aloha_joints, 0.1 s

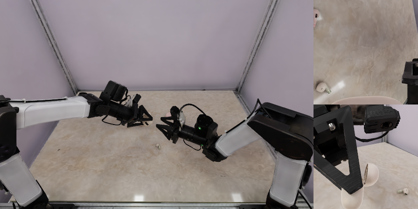R joints 46 107 38 70 -17 1, 295 -22 170, 46 89 0, 89 -46 -1, 37. L joints -38 100 71 -17 29 -42, 313 45 167, 18 -77 -62, -24 -64 73, 54. Camera -153 -16 674, 75 2 -67, 1 -100 -2
[-0.670, 1.737, 1.246, -0.288, 0.508, -0.725, 0.61, 0.803, 1.875, 0.659, 1.226, -0.290, 0.017, 0.42]

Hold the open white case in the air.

[-0.676, 1.730, 1.237, -0.215, 0.455, -0.715, 0.14, 0.803, 1.893, 0.687, 1.204, -0.297, 0.036, 0.42]
